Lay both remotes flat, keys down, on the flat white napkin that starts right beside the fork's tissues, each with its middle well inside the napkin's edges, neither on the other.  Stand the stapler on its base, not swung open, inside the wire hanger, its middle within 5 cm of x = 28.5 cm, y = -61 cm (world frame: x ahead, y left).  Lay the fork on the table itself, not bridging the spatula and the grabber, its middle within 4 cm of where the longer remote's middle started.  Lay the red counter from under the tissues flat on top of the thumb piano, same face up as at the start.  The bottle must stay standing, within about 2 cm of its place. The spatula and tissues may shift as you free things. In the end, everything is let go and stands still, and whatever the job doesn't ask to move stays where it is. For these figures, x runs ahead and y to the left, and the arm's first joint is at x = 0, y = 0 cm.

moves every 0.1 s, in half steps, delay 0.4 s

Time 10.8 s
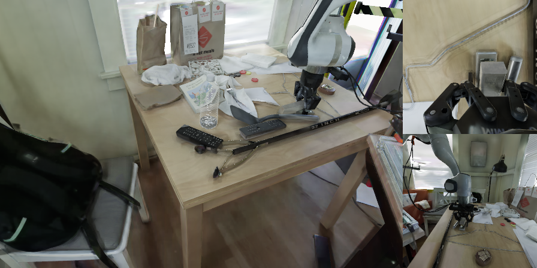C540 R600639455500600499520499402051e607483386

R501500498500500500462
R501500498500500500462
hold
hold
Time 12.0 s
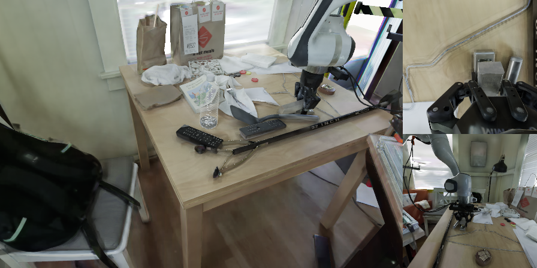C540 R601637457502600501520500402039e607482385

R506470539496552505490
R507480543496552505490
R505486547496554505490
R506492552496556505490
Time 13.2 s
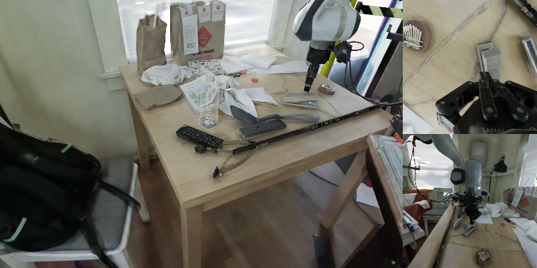C540 R609625474502600502453503412000e608481385

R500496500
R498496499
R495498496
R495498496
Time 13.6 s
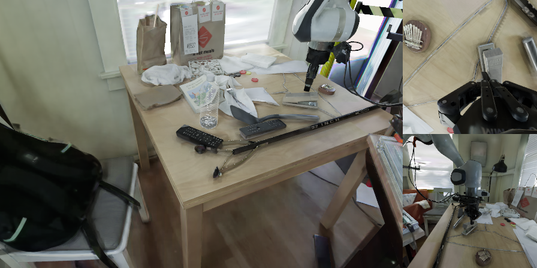C540 R608625474503600502455503411000e607482385

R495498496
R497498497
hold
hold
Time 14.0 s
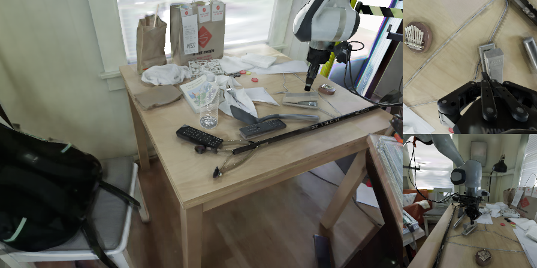C540 R608625474502600503454503411000e607482385

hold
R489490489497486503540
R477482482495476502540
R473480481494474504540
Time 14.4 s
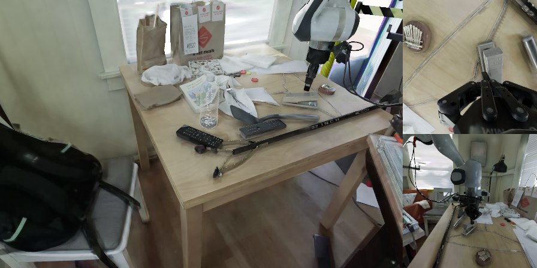C540 R608625474502600503454503411000e607482385

R473480481496476505540
R479480481497480503540
R481482482497482503532
R483484483496482500523
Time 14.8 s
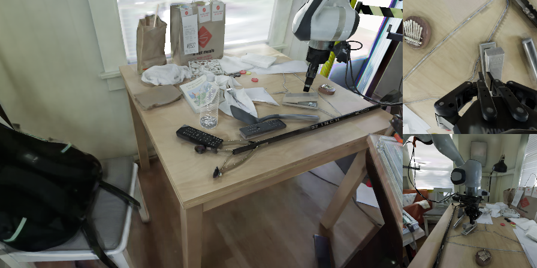C540 R606624473501600502461502408021e607481384

R487486484496486500515
R492488488498490499506
R495492490498494499500
R498494493
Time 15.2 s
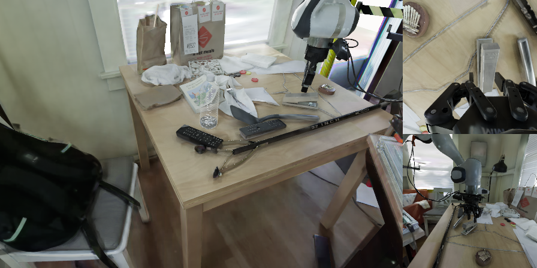C540 R604622471499600501469500405057e607480383

R498494493
R498494495
R498494495
R499496497
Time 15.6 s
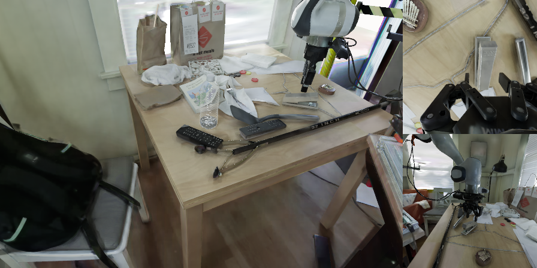C540 R603621471499600500472500404062e608479382

hold
hold
hold
hold
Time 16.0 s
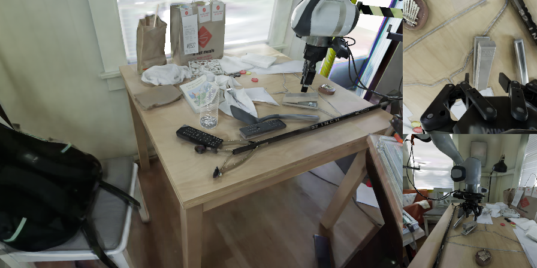C540 R602621470500600500475500403062e608478382

hold
hold
hold
hold
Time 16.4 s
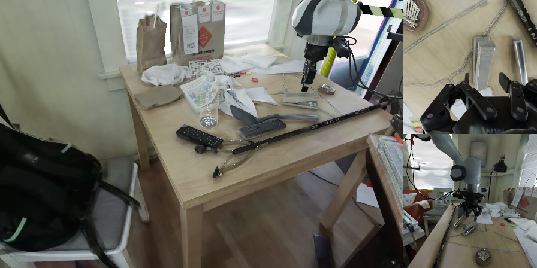C540 R603620470499600500474499404062e609478382

hold
R500530500500500500494
R497552501501502498494
R497560501
R499568508
R498568516
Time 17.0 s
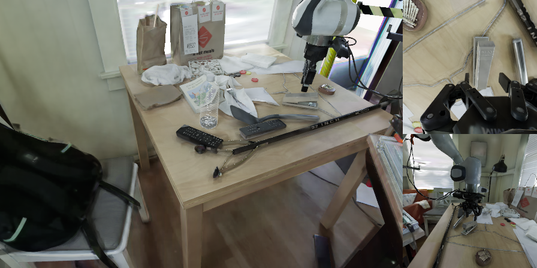C540 R602621470499600499473499404061e609478383

R498562521506504500500
R497556525506504500500
R498548527506502500500
R495536528506502502500
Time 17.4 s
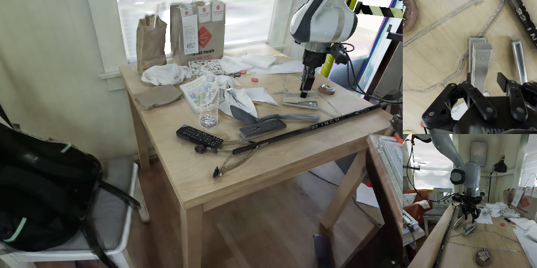C540 R602627466500600497474497404056e608481385

R495534528506502502500
R496532526506502502500
R497534525507502503500
R498536523508502501500
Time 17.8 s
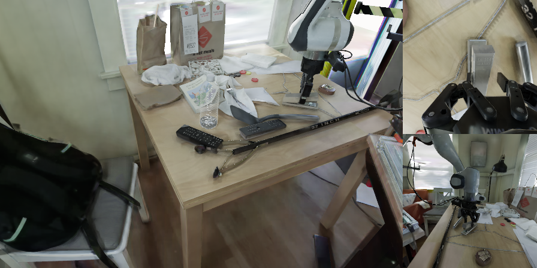C540 R602633466501600497473497404056e607484387

R498536523506500500500
R498530523506500500500
R497526525506500502500
R497522525507500503500
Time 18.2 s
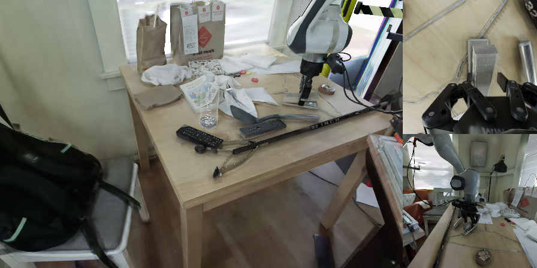C540 R602635466501600497472497404056e607485388

R497518525507500503500
R499518523506500502500
R499518523506500502500
R499518519
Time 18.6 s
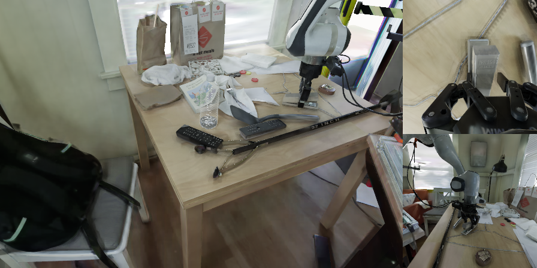C540 R602636466501600497472497404056e607487389

R501514513
R499508508
R499502504
hold
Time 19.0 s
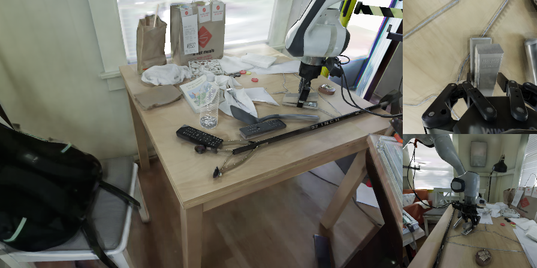C540 R602638468500600498471499404056e606488390

R498494499
R501496498
R501496496
R501496496
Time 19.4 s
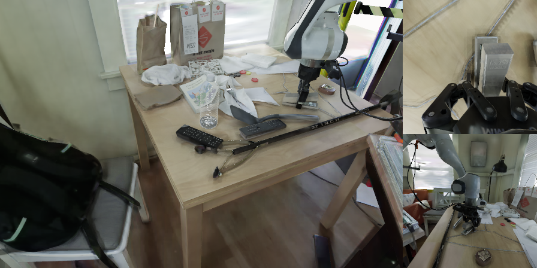C540 R602639469500600499472499404056e606489391

R500496496
R500496496
R500496496
R500496496
R500496496500500500460
R500496496500500500460
R500496496500500500460
R500496496500500500460
R501496496500500500462
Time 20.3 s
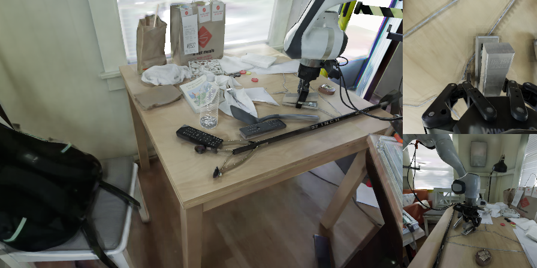C540 R602639470500600499472499404054e606490391

R501496496500500500461
R501496496500500500461
R501496496
R501496498
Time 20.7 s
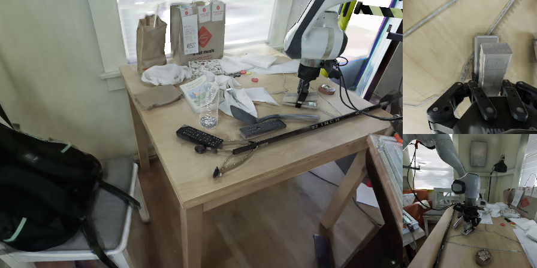C540 R602639470500600499472499404039e606489391

hold
hold
R503474514500506500490
R506450524500514500490
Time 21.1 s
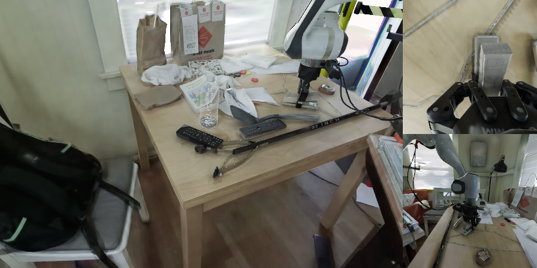C540 R602639469500600499472499404039e606489390

R512450535501528498490
R517458539499542497490
R519474544497548497490
R516490552494552498490
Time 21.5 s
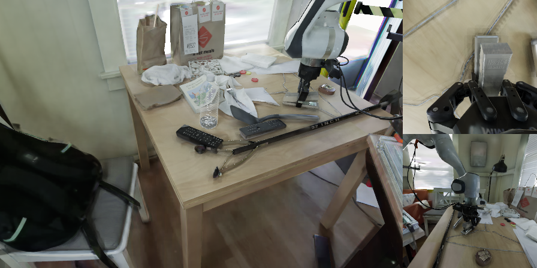C540 R602637470499600500471500404039e606488390

R516500558494554498490
R515508566495554496490
R515516570495556496490
R515520572495556496490
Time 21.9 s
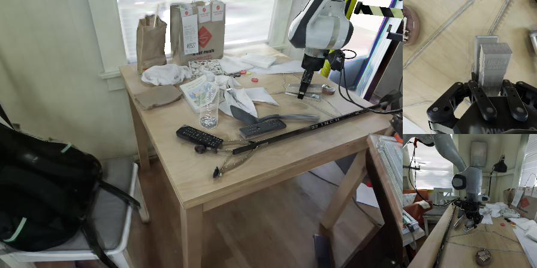C540 R605630475498600501452500412039e608486389

R516522573495556496490
R518522576497556497490
R517524578497554497490
R516526575495552496490
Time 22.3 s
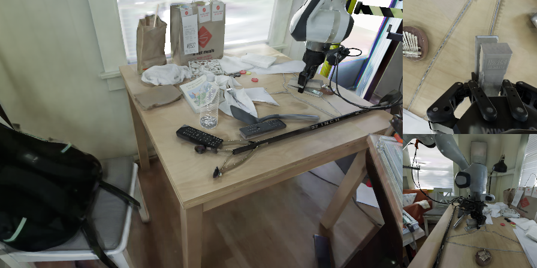C540 R608629483498600501430500428039e608489391

R509524559495540496490
R507530552495536496490
R504536545497534497490
R504536540497530497490
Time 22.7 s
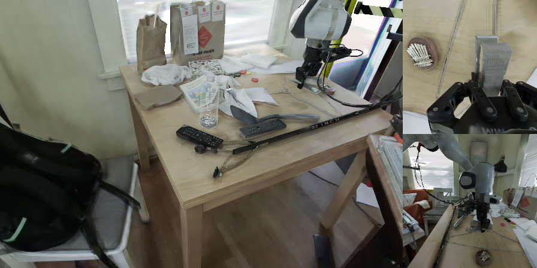C540 R611629491498600501414499449039e607494395

R500538532495522496490
R499538525494514498490
R496538520494508498490
R496536516494506498490
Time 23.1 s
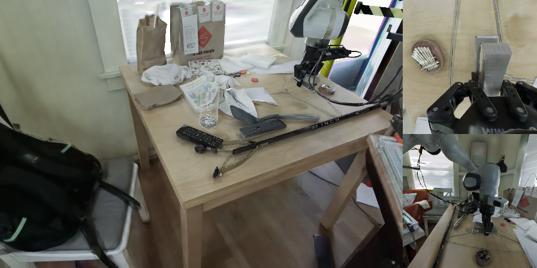C540 R613631496498600502407499464039e607499398

R495532513494504498490
R493530512496504499490
R490530513
R490526513
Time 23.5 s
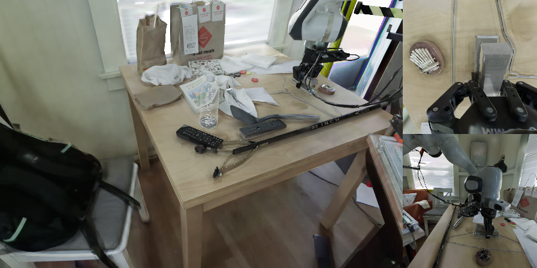C540 R613634498499600501405499468039e607502399

R490524513
R491522512
R491520512
R491516512
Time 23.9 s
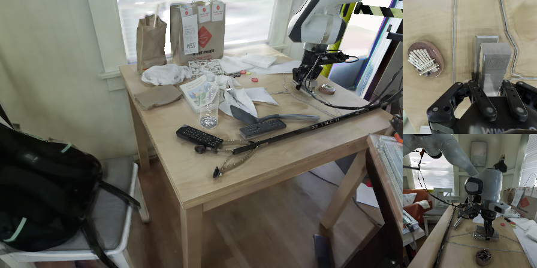C540 R614636498499600501405499468039e607504400

R491510512
R494502510
R496498505
hold
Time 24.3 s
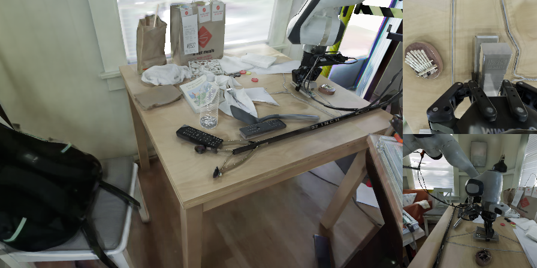C540 R613639498499600500405499469039e607506401

hold
R503498497
R503498497
R503498497
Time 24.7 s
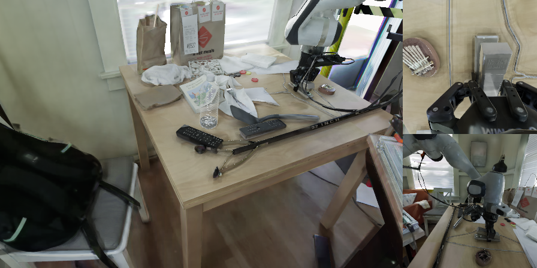C540 R612639500499600500405499470039e607508401

R503498497
R503498497
R503498497
R503498497
R503498497
R501498496
R501498496
R500498496
R500498496500500500518
R499498497500500500518
R499498497500500500518
R499498497500500500517
R497498497500500500509
R497500497
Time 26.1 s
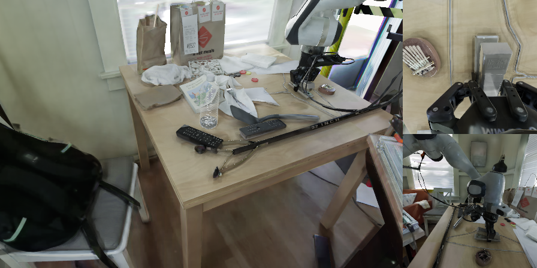C540 R613639500499600500405499470040e607508401

R498500495
R498500495
hold
hold
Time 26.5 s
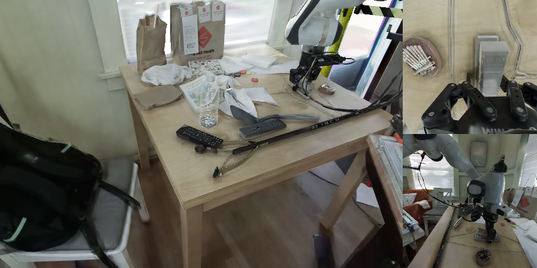C540 R613639500499600500405499470057e607508401

hold
hold
R501456503
R501412503
R488386493500494500500
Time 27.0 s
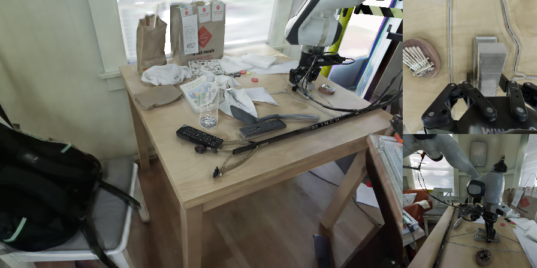C540 R612639499499600499405499470057e607507401

R474378479498488499500
R458412464497472497500
R449448454495460496500
R443484448496450494500
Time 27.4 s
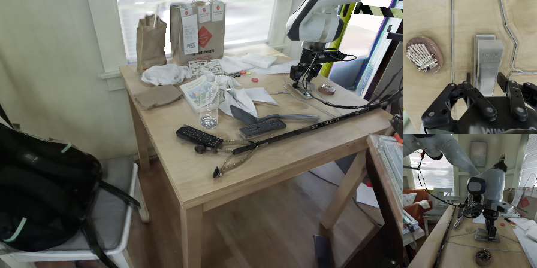C540 R612631501499600501405499470057e607503399

R439504446498446495500
R434510450500444496500
R431508456501442496500
R431506462503442497500
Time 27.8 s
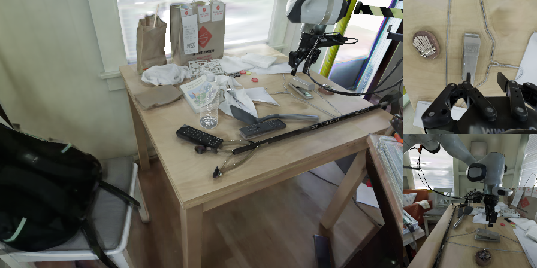C540 R603619496498600500410499457057e605494393

R430502464503442499500
R431502467504442500500
R431502467504444500500
R433502467505444498500
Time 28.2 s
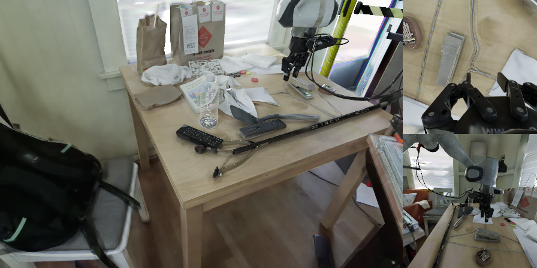C540 R592621488499600498425498434057e603491390

R431502469505442498500
R431504469505442498500
R428504470505442498500
R430504470506444500500
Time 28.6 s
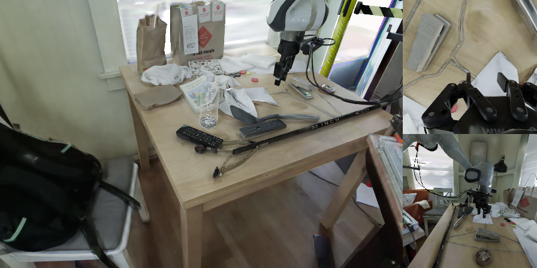C540 R580622481499600497444497417057e601489387

R430504470506444500500
R435504474506446500500
R443502480504452500500
R454502486505458498500
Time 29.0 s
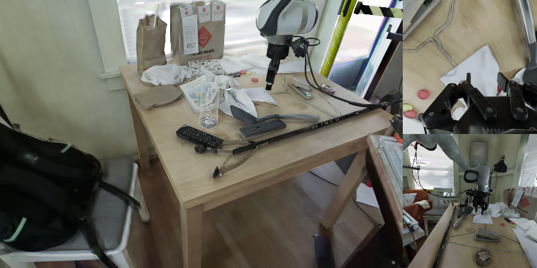C540 R568623474500600497469497405057e598488384

R473500498505470498500
R477500504506474500500
R480500507506478500500
R480500507506478500500
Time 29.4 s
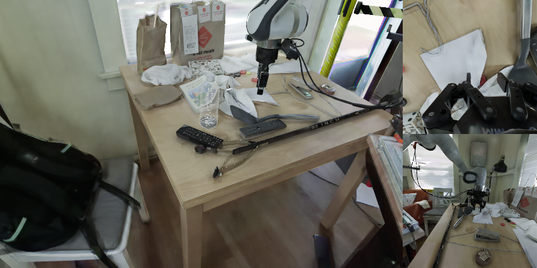C540 R558624467500600497492497400057e597488382

R480500507504480500500
R480500507504482500500
R481500510504482500500
R481500510506482500500
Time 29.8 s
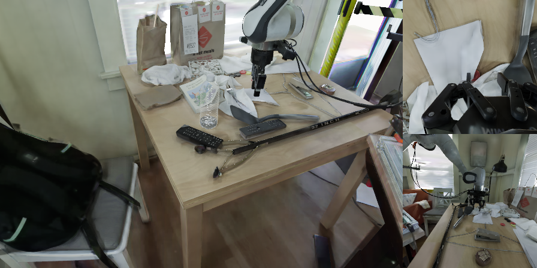C540 R554624465500600497501497400057e596488381

R480500512506484500500
R486500514506488500500
R492500516504490500500
R495498519504492500500
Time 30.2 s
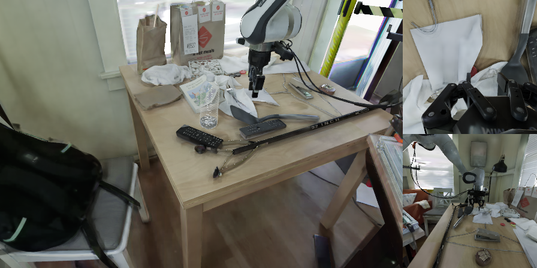C540 R552624463500600497508497400057e596488381

R496498520504492500500
R496498520504494500500
R496498520504494500500
R496500520504496500500
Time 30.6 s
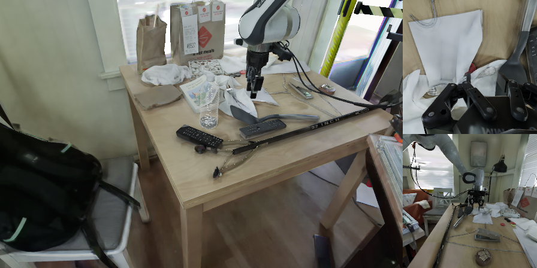C540 R550624463500600497511497401057e595488381

R496502516
R497504512
R499506508
R499506504
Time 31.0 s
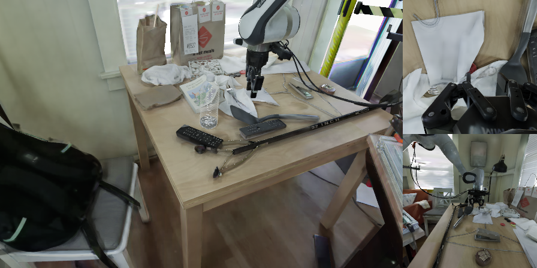C540 R550624464501600499513499401057e596488381

R499506502
R497508501
R499506502
R499506502
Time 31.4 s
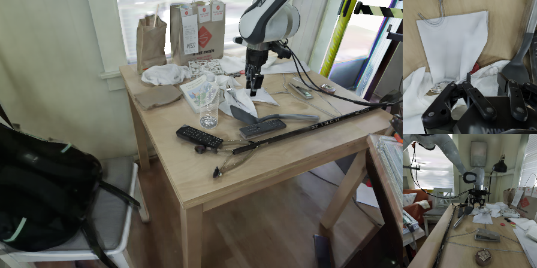C540 R550623465500600499513499401057e596488381

hold
hold
hold
hold
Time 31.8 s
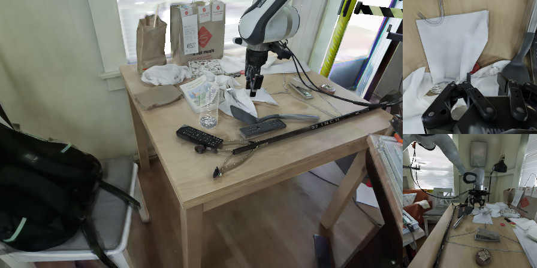C540 R550624465500600499513499401057e596489382

hold
R504520512500500500488
R506538524500500500488
R507552531500500500491
R503544525
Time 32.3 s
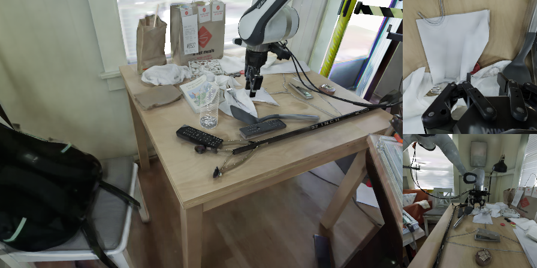C540 R550624465500600499514499401057e596490382

R498542516
R490536509
R488532504
R488528502
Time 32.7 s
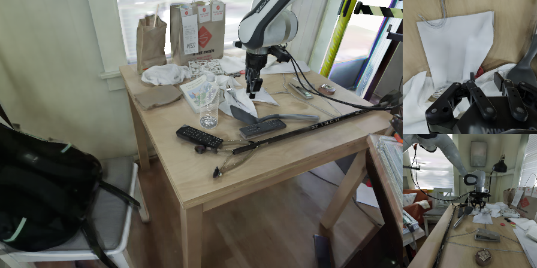C540 R552630468501600500512499401044e595493384

R490526503
R492518503
R491516501
R489514500
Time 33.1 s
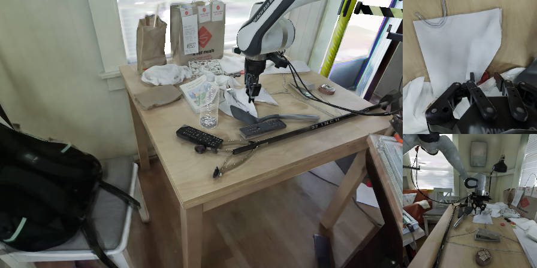C540 R551635469501600500513500401044e594497386

R490510498
R490510498
R490510498
R492508499
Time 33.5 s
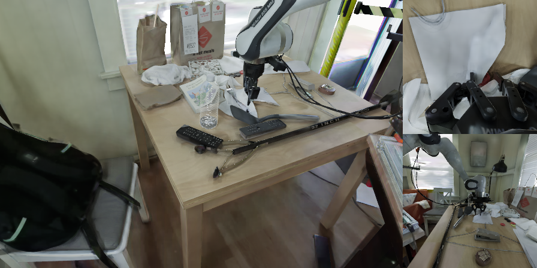C540 R550637469502600500513500401044e593499387

R494506500
R494504500
R496502500
R496502500
